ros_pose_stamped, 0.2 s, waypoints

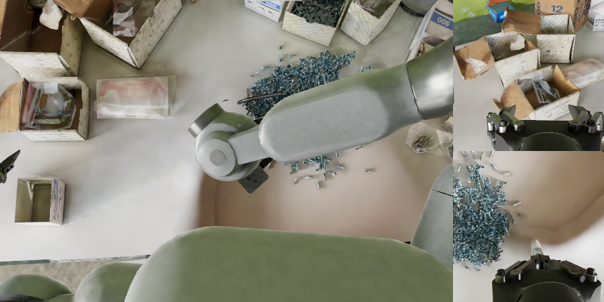R 318 11 109, 23 1 -97, -71 68 -16, 2. L 288 464 145, 75 -28 -61, -37 -93 -3, 89. Camera 107 -3 1021, 22 2 -98, 7 -100 0
right_pose: {position: {x: 0.3183, y: 0.0110, z: 0.1091}, orientation: {x: -0.397, y: 0.911, z: -0.039, w: 0.108}}
right_gripper: {position: 0.0020}
left_pose: {position: {x: 0.2876, y: 0.4639, z: 0.1451}, orientation: {x: 0.879, y: -0.173, z: 0.438, w: 0.071}}
left_gripper: {position: 0.0894}

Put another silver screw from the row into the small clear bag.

right_pose: {position: {x: 0.3263, y: 0.0218, z: 0.1078}, orientation: {x: -0.426, y: 0.896, z: -0.043, w: 0.115}}
right_gripper: {position: 0.0000}
